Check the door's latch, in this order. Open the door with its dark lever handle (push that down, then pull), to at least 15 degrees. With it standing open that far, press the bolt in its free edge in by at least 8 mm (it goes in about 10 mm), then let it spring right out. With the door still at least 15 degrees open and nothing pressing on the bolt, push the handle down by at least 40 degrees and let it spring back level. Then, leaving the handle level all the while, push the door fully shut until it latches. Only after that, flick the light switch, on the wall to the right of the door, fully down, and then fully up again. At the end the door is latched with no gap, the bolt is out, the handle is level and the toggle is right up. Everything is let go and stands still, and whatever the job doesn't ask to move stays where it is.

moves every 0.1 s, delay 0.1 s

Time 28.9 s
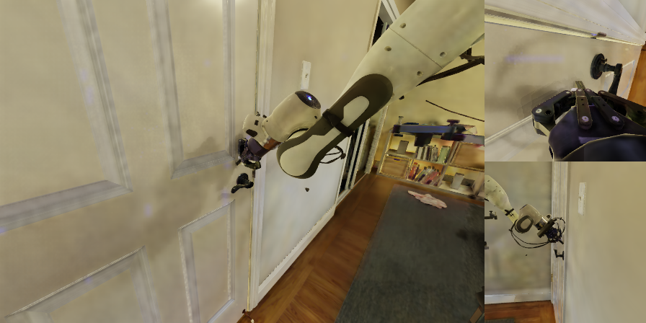C520 R498567413449568553546573450000e600473312

R513495491
R524495481
R542478485501501501514
R559462489500502501500
R570445499500504501507
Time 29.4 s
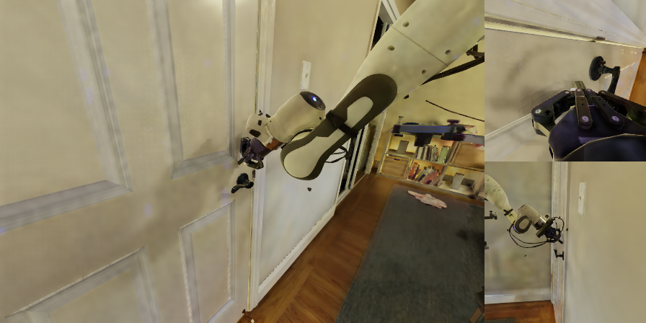C520 R503563413449566555545575452011e602469311

R575434505500504501500
R575431510501504502500
R573434512501504502500
R570440516502504503508
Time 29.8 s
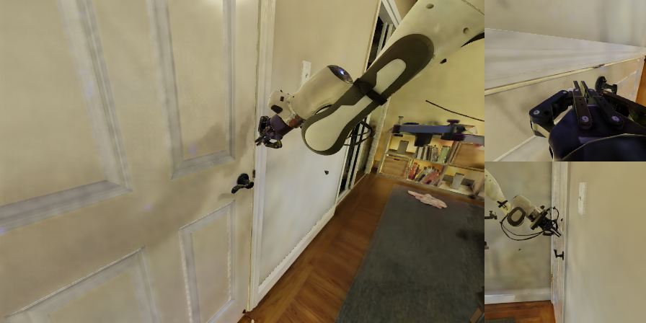C520 R519545421451562561539578452009e612458309

R565445519503504504508
R561449523505504505511
R557450527506505506500
R554452530507505507508
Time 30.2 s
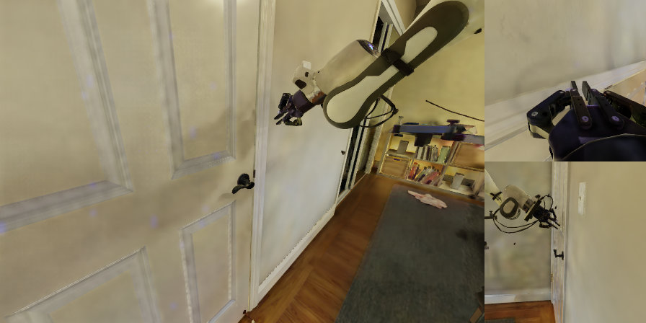C520 R538526434453556568531583453019e623450309

R551452532508506507500
R548451536508506508507
R546450540509506508500
R545449543509507508508
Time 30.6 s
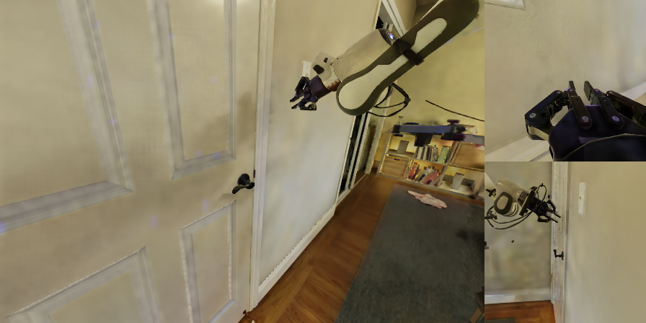C520 R557509450457545578520589460029e631447311

R544448545509507509500
R542449546509507510508
R540450549509507510500
R538453551509507510507
